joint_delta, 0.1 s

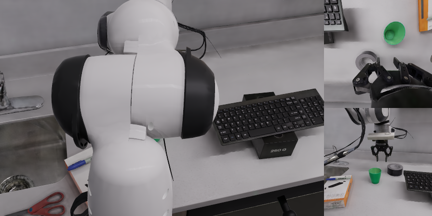R joints -22 13 4 -112 -1 126 -16, 580 -187 117, 2 -1 -100, 2 100 -1, 50. Camera -194 11 874, 66 -19 -72, -27 -96 1

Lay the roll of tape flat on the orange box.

R488561501568494477417499
